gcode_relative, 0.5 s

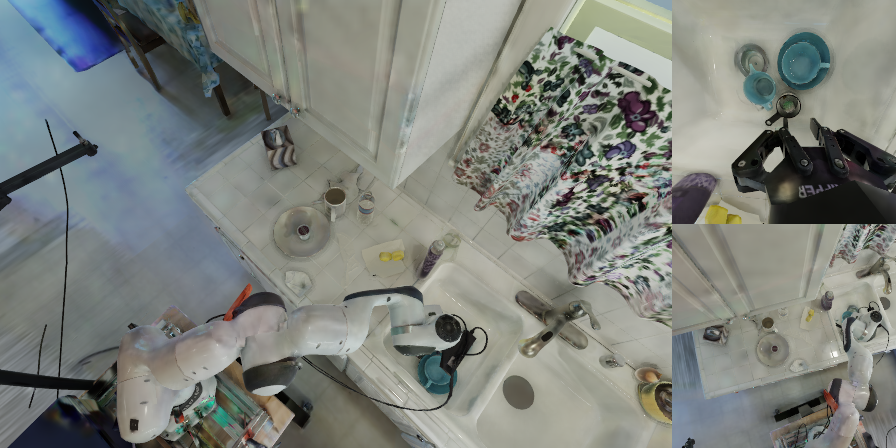R 568 -514 196, 8 1 -100, -100 4 -8, 43. Camera 240 -392 1438, 36 28 -89, 61 -79 0

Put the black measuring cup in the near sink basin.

G91 G1 X1.8 Y17.2 Z64.4 A-0.1 B-0.2 C0.1 S60.3
